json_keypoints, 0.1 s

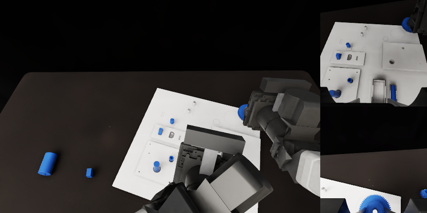R 497 -304 91, 90 -6 -44, -8 -100 -2, 30. L 309 -119 113, 72 -19 -67, -25 -97 0, 50. Camera 175 -36 559, 59 0 -80, 0 -100 -1
{"right": {"points": [389.6, -296.5, 143.0, 499.3, -278.9, 91.2, 495.5, -328.4, 90.3]}, "left": {"points": [222.6, -95.9, 192.7, 300.1, -152.4, 112.7, 317.7, -85.0, 112.4]}}

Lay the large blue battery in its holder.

{"right": {"points": [397.3, -266.8, 145.3, 508.7, -258.2, 100.5, 508.3, -278.2, 100.1]}, "left": {"points": [220.5, -69.1, 203.2, 298.1, -127.0, 124.3, 315.3, -59.7, 122.5]}}
